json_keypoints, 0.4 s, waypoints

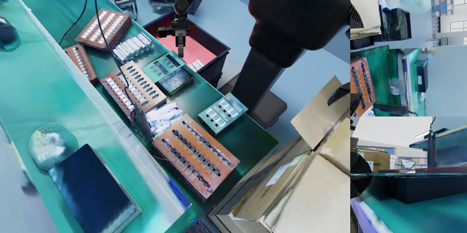R 286 -313 36, 65 76 -1, 0 -1 -100, 3. L 371 328 355, 92 -27 -27, -28 -96 -1, 94. Camera 780 220 757, -30 -35 -89, -75 66 -1
{"right": {"points": [208.1, -403.8, 37.2, 286.1, -312.5, 47.8, 286.0, -312.6, 25.0]}, "left": {"points": [260.2, 360.9, 387.4, 355.0, 273.5, 355.0, 387.4, 383.3, 355.8]}}

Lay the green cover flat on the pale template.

{"right": {"points": [208.1, -402.8, 63.0, 285.9, -311.4, 72.2, 285.9, -311.5, 52.2]}}
